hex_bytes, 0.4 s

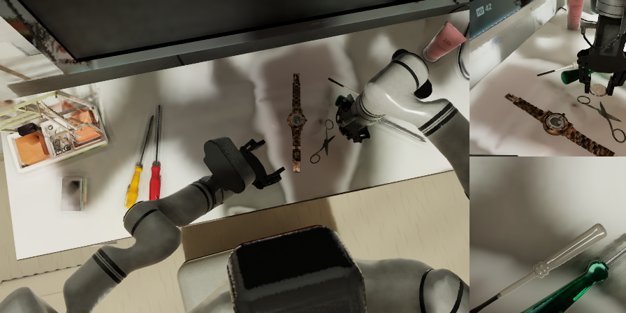R 247 1003 234, 0 100 1, 48 1 -88, 34. L 68 946 156, 62 65 44, 58 0 -82, 61. Camera 1017, 0 99 17, 100 0 0

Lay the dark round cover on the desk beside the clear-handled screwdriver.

8008038057F97FE8093DD7F18017FC7FE7F5800001
